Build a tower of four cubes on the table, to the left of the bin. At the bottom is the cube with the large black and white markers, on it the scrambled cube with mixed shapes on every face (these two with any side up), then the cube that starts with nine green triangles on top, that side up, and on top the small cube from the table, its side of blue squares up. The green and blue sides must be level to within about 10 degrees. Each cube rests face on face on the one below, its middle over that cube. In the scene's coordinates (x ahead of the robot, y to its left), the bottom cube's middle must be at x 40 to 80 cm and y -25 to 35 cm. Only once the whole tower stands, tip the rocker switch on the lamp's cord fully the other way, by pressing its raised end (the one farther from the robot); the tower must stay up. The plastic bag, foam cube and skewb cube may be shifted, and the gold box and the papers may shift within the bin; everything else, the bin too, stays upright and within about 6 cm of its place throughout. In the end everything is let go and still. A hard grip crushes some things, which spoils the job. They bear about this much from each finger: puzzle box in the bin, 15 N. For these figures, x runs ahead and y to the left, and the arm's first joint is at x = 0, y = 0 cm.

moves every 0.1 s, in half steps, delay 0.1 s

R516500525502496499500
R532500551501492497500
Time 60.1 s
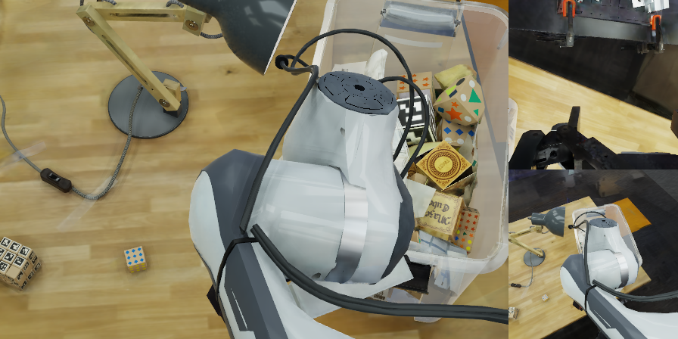C561 R494721324476594476416468456088e516624226

R559498595504480495500
R581496633505470490500
R596498662508460486500
R602498674507454481500
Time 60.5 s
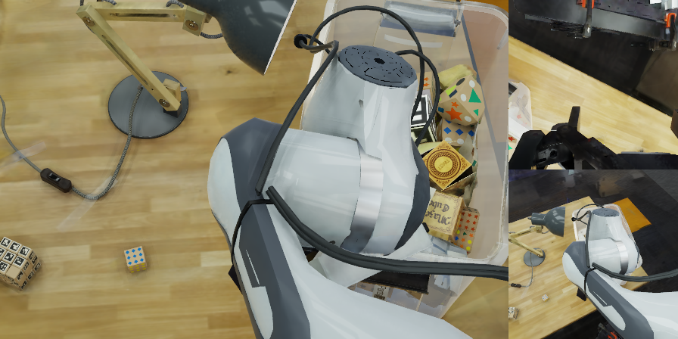C561 R501721334478595478420470448088e514622234

R605500682509448480500
R605500682509446480500
R607498683512442481500
R606498681514442482500
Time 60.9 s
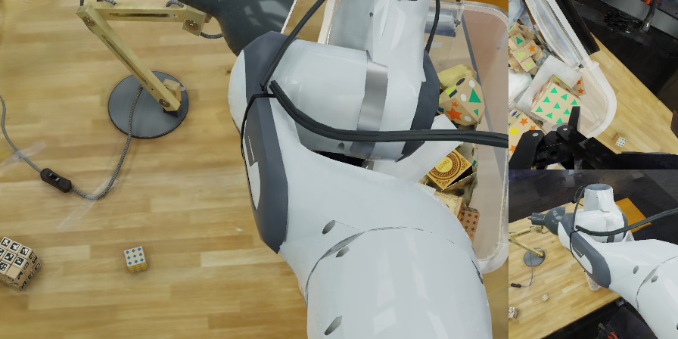C561 R516721359490598481434479428088e507620257

R603498683517440485500
R599502685517442489500
R599512685516444492500
R603524688517446494500
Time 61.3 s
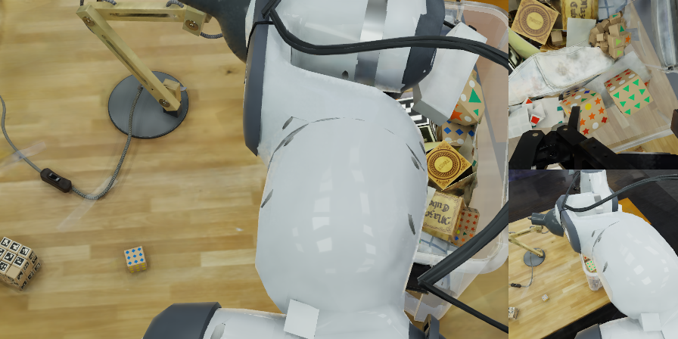C561 R531721384503599489457491410088e500624278

R603550681516450495500
R598570675514452496500
R586594656512458497500
R574610640512464500500
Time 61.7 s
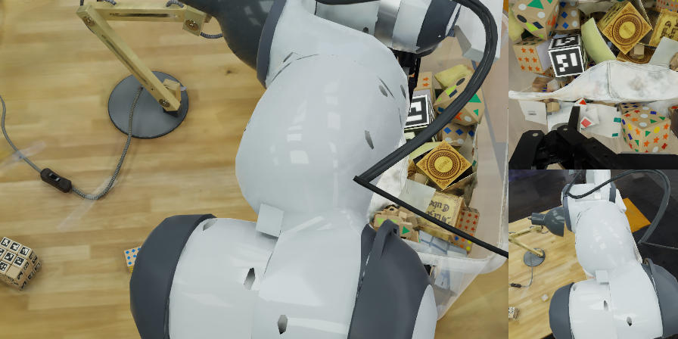C561 R545728407507600498481500402088e498635298

R549602594509476499500
R527590554506484501500
R508550528506492501500
R494514518505494504500
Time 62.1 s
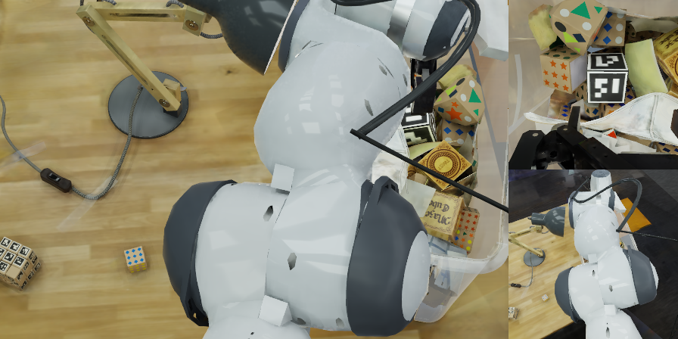C561 R554745419509600501493502400088e501647311

R492490514506496506500
R493482511506498506500
R495484510506498506500
R495486508505498504500
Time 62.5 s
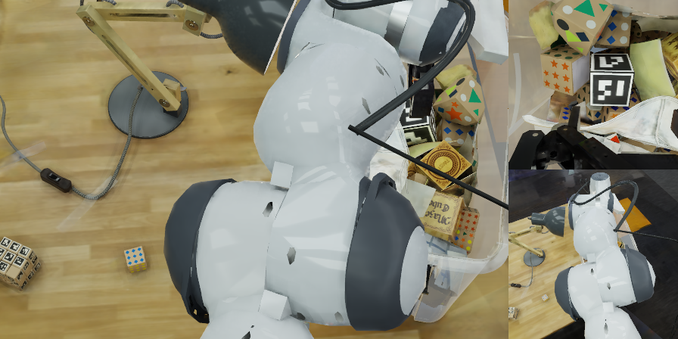C561 R553747420509600502494502400088e501648312

R497486507
R497490502
R496494500
R497498499
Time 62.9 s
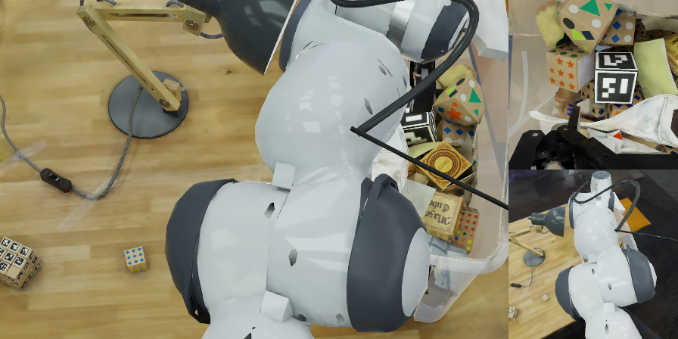C561 R553746421508600504495504400088e501648312

R496502498
R498504497
R498504497
R501502497
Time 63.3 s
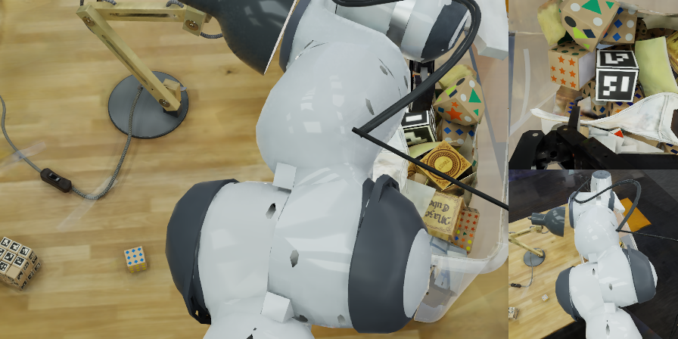C561 R553745421507600504495504400088e501648312

R501502497
R501502497
R501502497
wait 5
R507518507
R512534516
R519560519500500496500
R524580520500500493500
R526596519499500491500
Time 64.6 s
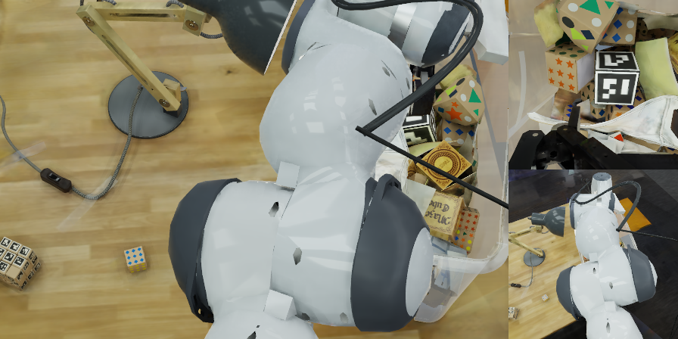C561 R554749421507600504495504400088e502649313

R522600517499500491500
R517592513
R514580510
R509564506
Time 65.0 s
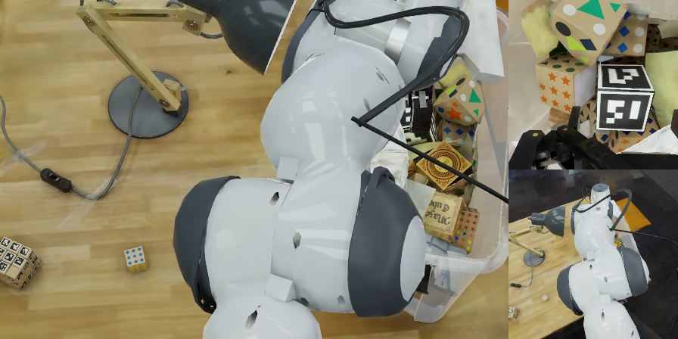C561 R556762422511599503495504400088e502655317

R507552503
R505534504
R505522504
R504512507
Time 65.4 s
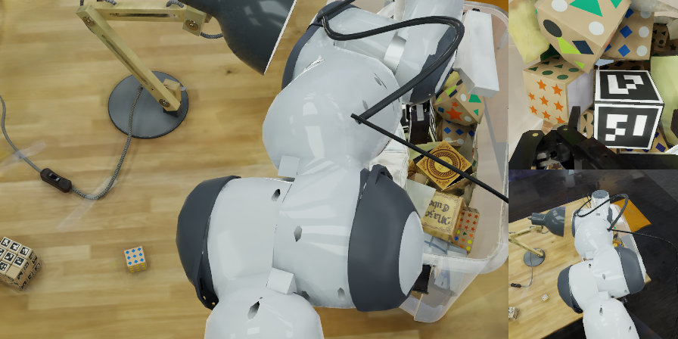C561 R557769421511599503495504400088e502658319

R504508507
R503506505503500501460
R501504506501500502460
R502504503500500500460
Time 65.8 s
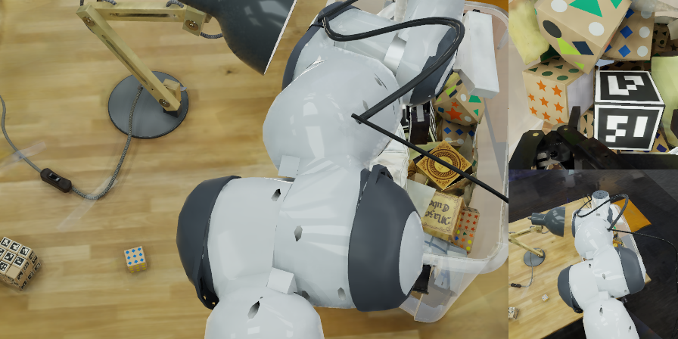C561 R557769422511599504494504400072e502658319

R501504502500500500460
R501504502500500500460
R501506502500500500460
R501506502500500500460
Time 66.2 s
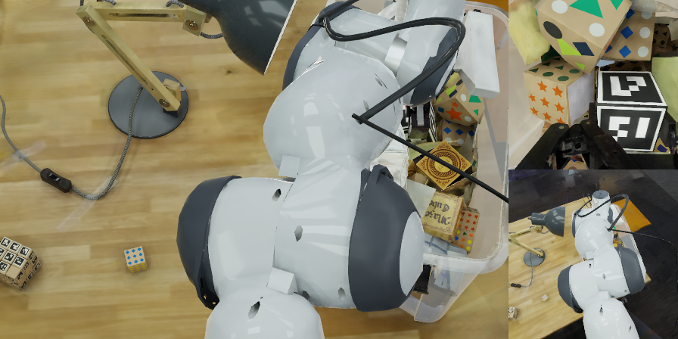C561 R557769422511599504494504400058e502657319

R501504502
R501506502
R501506502
R499486494
R495468484
R495422484
R495376484
R480332472499500503490
R467304459496500505490
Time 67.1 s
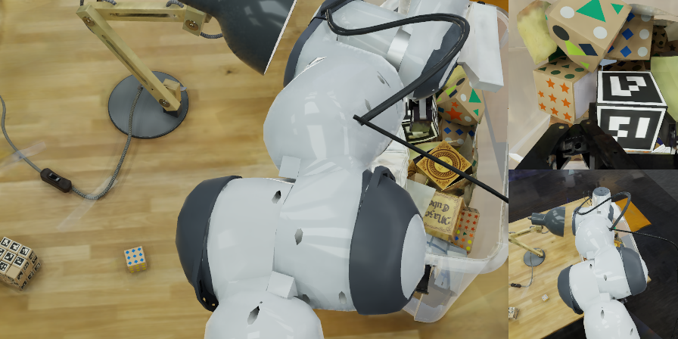C561 R557759422510599506494506400058e502653315

R437310433494502506490
R414328412494504506490
R390366392494506506490
R372394377495506508490
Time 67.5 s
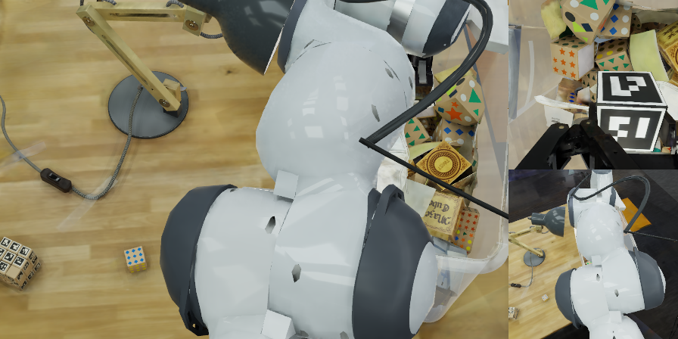C561 R549736418505600506495506400058e500642306

R361422368494508509490
R358436363495508510490
R354450365495508510490
R351460371497508511490
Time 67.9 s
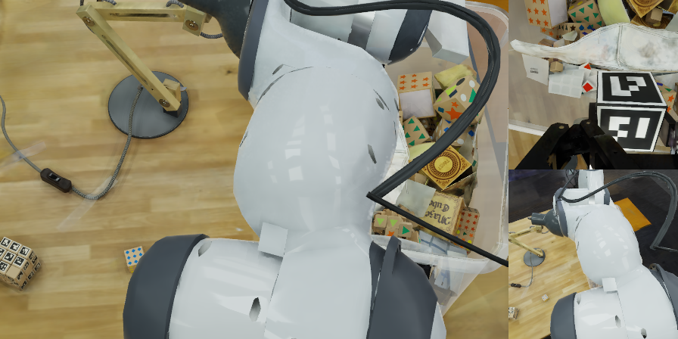C561 R525724403498600504492504400058e497628287

R346478386497508511490
R341492401499508510490
R342520424501508509490
R344542442503508508490
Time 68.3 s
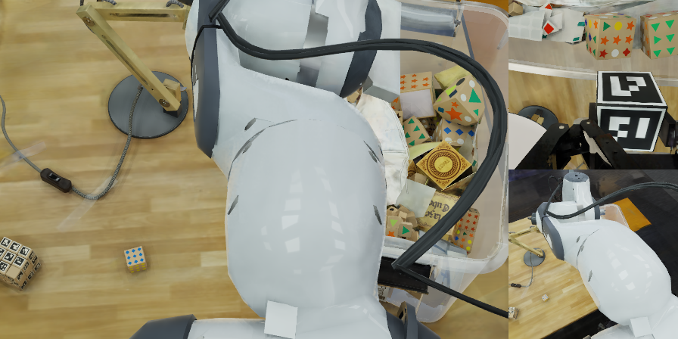C561 R499723390490599503490502401058e497622274

R351570461503510508490
R354588474502510511490
R373612492500510512490
R393632510500510512490
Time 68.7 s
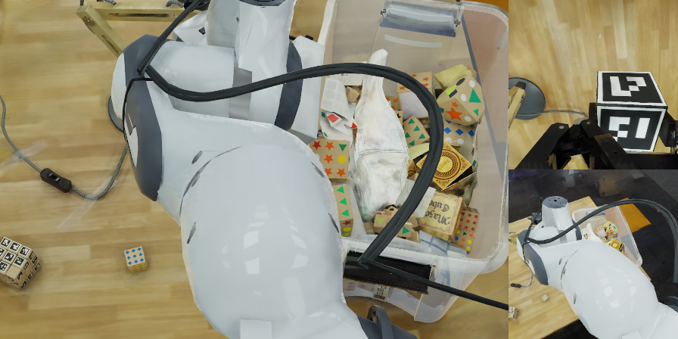C561 R476735385484599504488502401058e494623274

R427654534501510509490
R453670549500508507490
R474680552499506506490
R485682554499504506490
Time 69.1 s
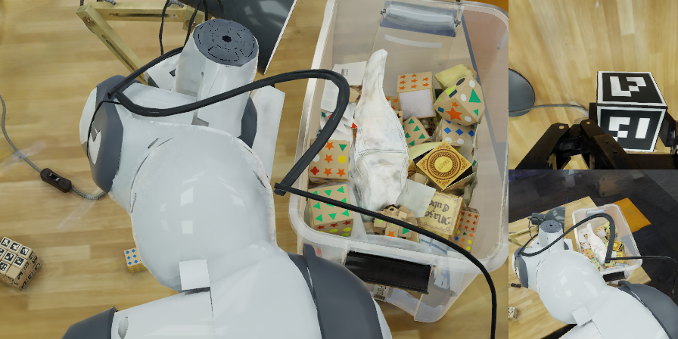C561 R466756387478597506483502401058e487628284

R490674549500502504490
R493668542501502506490
R494636525
R495606510
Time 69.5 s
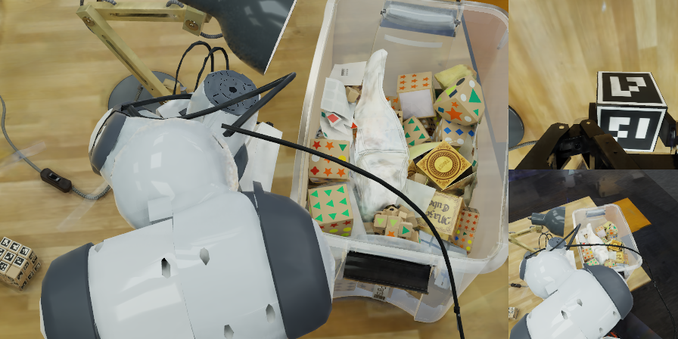C561 R465787390476597505481501402058e481641302

R494556509
R491518513
R487492517
R487482517
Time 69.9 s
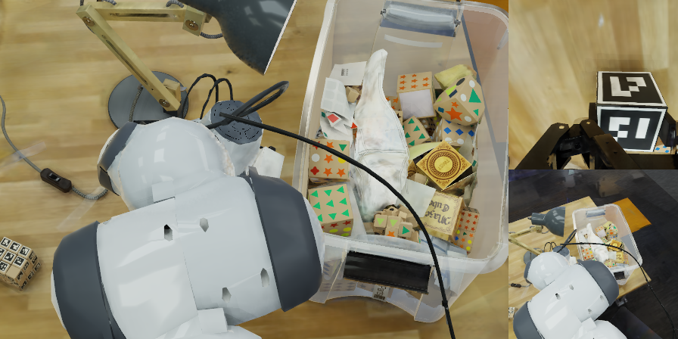C561 R466796389477597505481500402058e480647309

R488484515
R489486512
R491488508
R495490503
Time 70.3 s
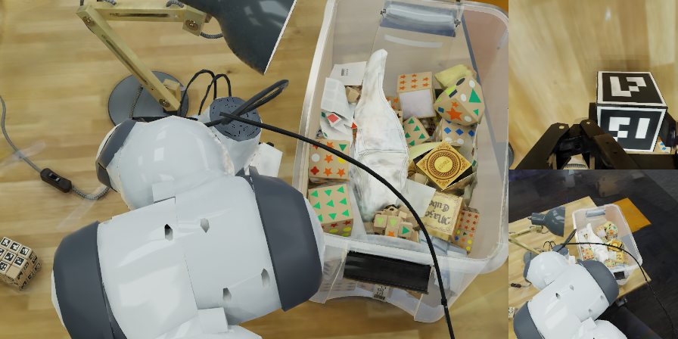C561 R465795391476597506481501402058e480647309

R497492499
R499494498
R500494496
R500496496
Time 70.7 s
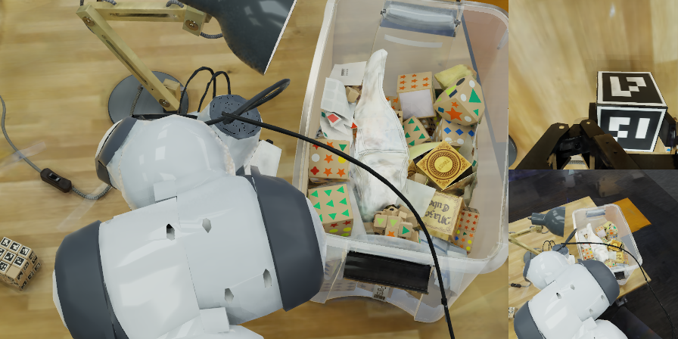C561 R465794392475597507481502402058e480647309

R499496494
R499498494
R500500496
R501500494
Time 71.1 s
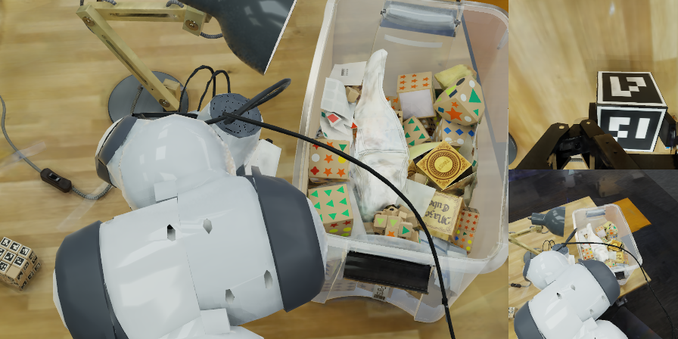C561 R464794392475597506481502402058e480647308

R502500496
R502500496
R502500496
R502500496
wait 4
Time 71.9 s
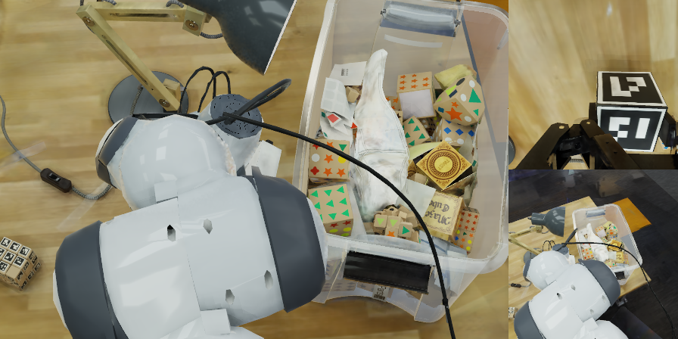C561 R464794391475597506481501402058e481647308

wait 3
R499512503
R497522507
R499528506
R499536506
R499538506
R500540507
R499536510
R499532510
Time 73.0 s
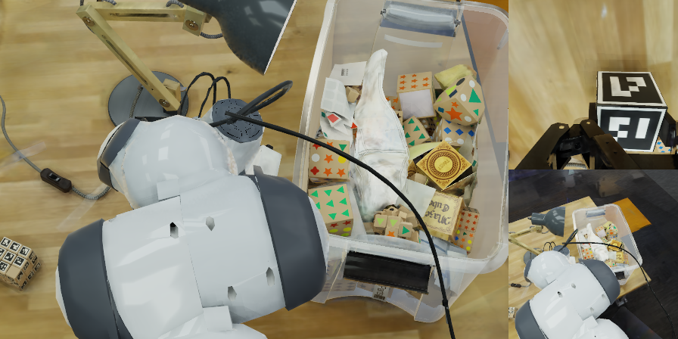C561 R464797389474597505482500402058e481647309

R499526513
R500522514
R500520514
R500520514
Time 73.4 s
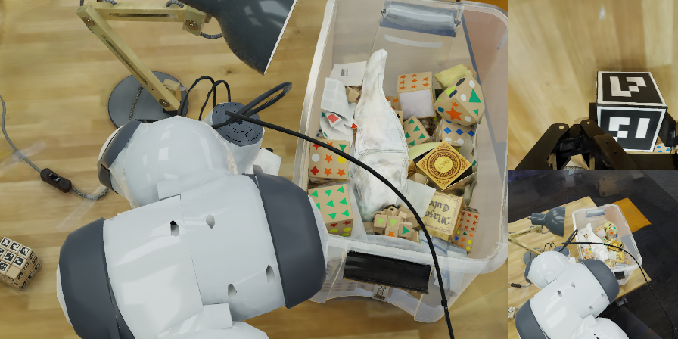C561 R464797389474597505482500402058e481648310

R500520514
R499520513
R497516514
R499510513
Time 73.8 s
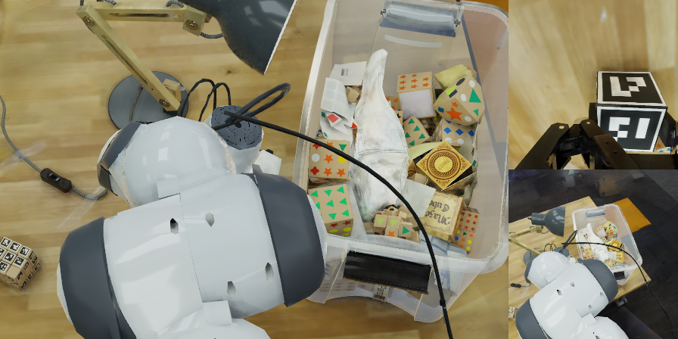C561 R465799390475597506481501402058e481649311

R499504510
R499502506
hold
hold
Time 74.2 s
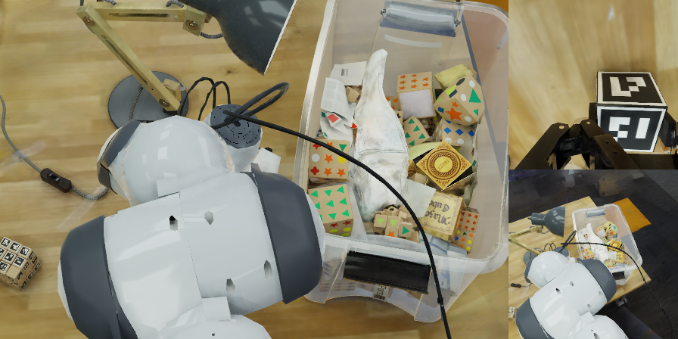C561 R464800391475597506481502402058e480650311

hold
hold
R499500498500498500524
R499500498500498500524
R499498498500498500524
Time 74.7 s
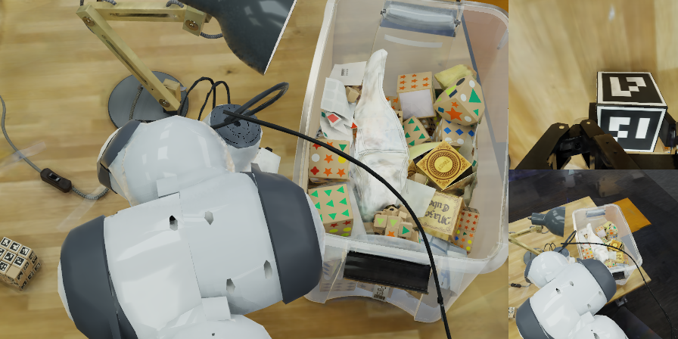C561 R464800391475597507481502402060e480650311

R499498498500500500519
R507466489500500500507
R512436478
R507386474
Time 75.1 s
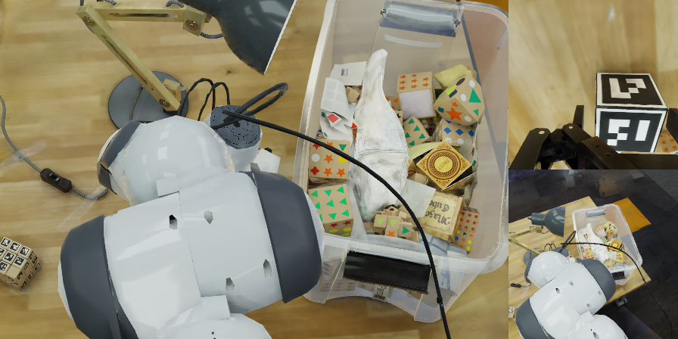C561 R464800391475597506482502402081e480649311

R502340466
R489306455497498495500
R475290445496500493500
R474290436496502490500
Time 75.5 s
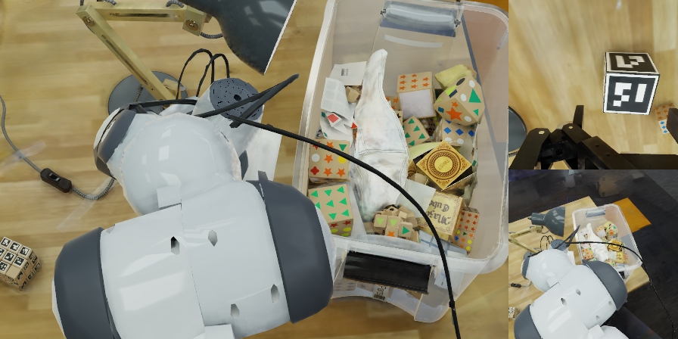C561 R464783393475597508483503402081e482641303

R483298431495502489500
R519312429495502489495
R553322429495502489495
R594340432495504489495
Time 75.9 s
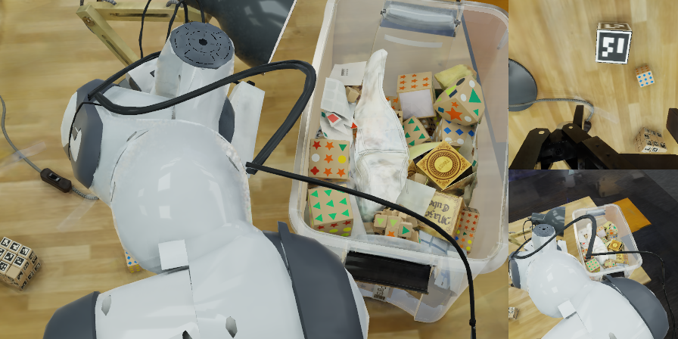C561 R461754390480598507484504401079e486628285

R620354435497504488500
R639374439497504488500
R648388445497504488500
R658410462497504488500
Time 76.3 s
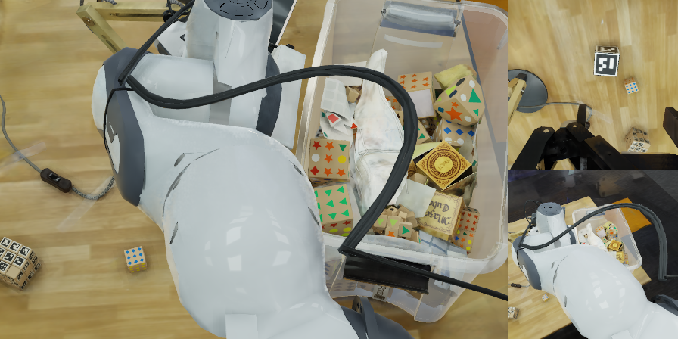C561 R477732386485599507485504401076e495622271

R663424481496502486500
R666460517497500488500
R667492549496500486500
R643544559496500486500
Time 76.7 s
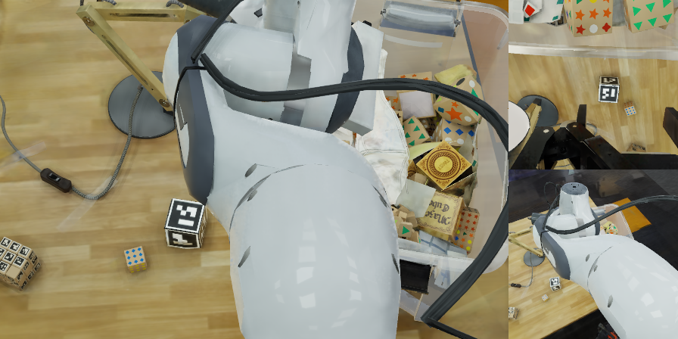C561 R504721387489599508484506401076e500621268

R619588562494500487500
R567606539494500490500
R531602516496500493500
R508564502
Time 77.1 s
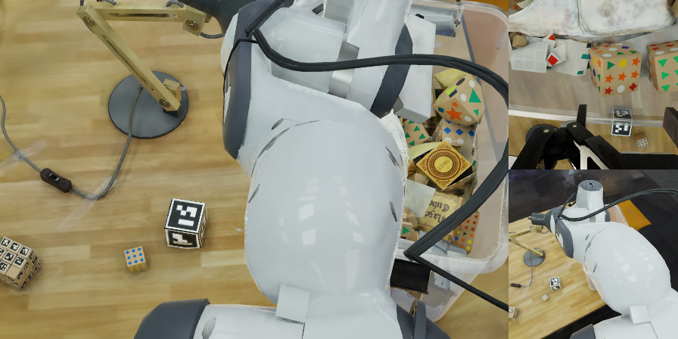C561 R518735393494600506485505401076e499624278

R500526496
R497498492
R496486490
R496486490
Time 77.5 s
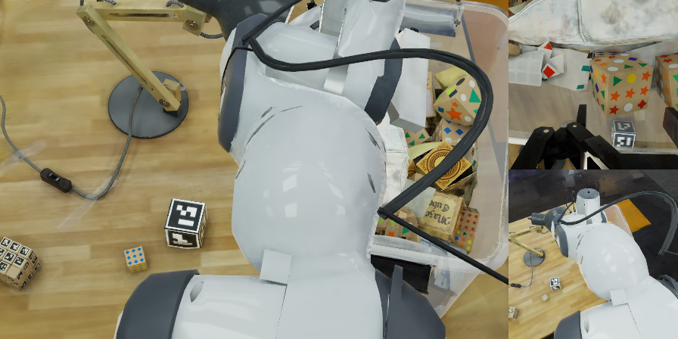C561 R518739394495600505485504401076e497626283

R496486490
R495486489
R497490488
R497494488
R499500487
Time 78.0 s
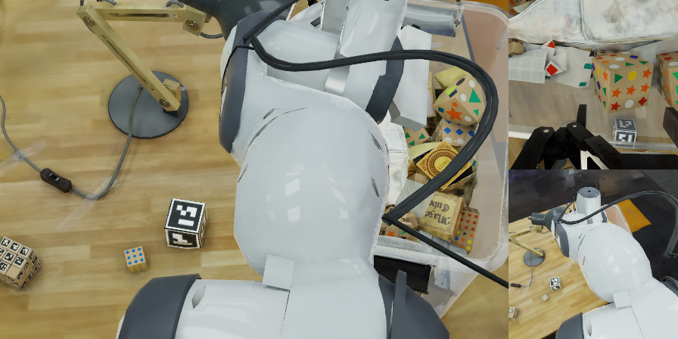C561 R518737394495600506485505401076e497625282

R498504489
R499504494
hold
hold
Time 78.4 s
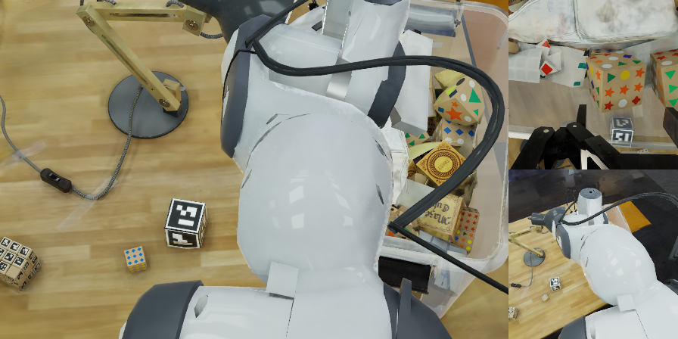C561 R518738392494600506485505401076e498625281

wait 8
R505516511496500498500
R510532520492502495500
R510550520490502495500
R509566522490502495500
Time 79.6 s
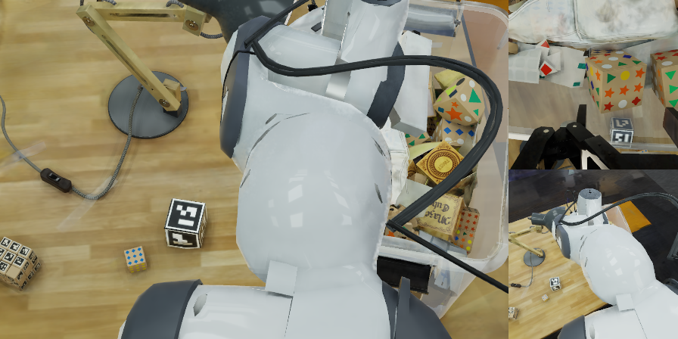C561 R518739392495600505485504401076e497625282

R507574519492500495500
R504574518
R500562512
R499552506
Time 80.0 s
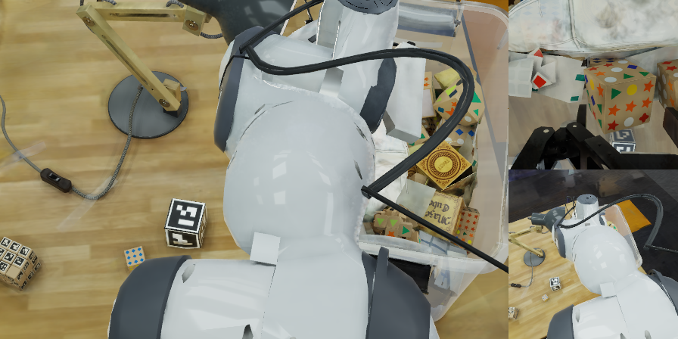C561 R519748393497600502484501401076e495628287

R498534504
R498522501
R498516501
R498514501
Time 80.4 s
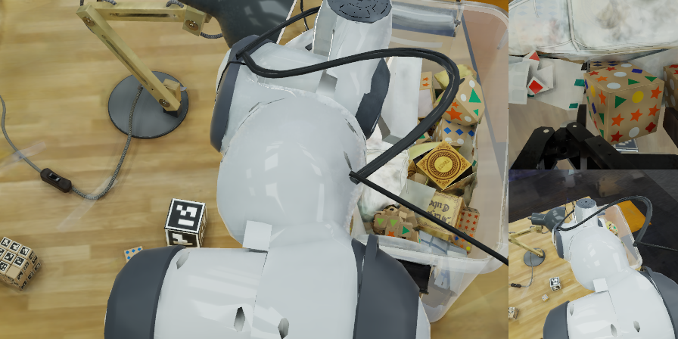C561 R519751394498600502484501401076e495629290

R498514501
R498514501
R501512502
R502510503
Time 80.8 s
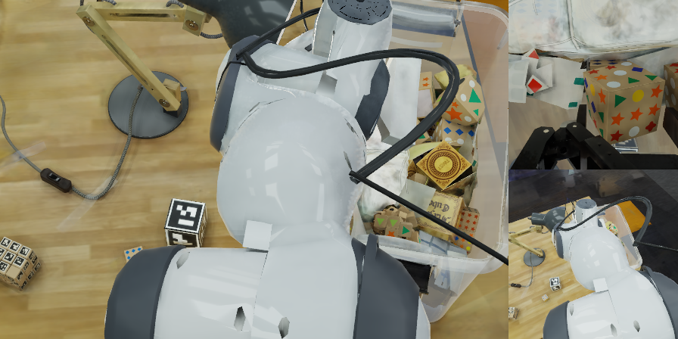C561 R518752393497600502484501401076e495629290

R504508502
R501504502
hold
R499498503
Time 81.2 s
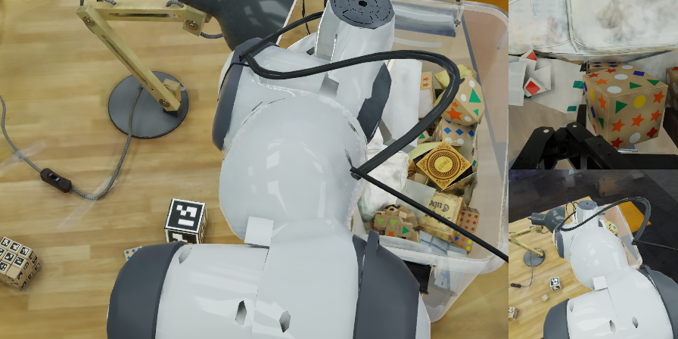C561 R519753393497600501485501401076e495630291

R499496503
R499496503
R499496503
R499496503
R499496503
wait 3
